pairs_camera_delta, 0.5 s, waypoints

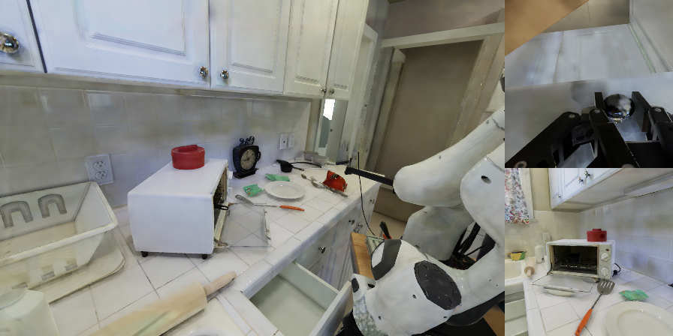R 203 453 514, -27 79 55, -78 16 -60, 32. Camera 447, 5 -95 -32

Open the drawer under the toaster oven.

position x=+8 y=+3 z=-7 rotation rx=-0.4 ry=-0.2 rz=-0.9 grip=-32
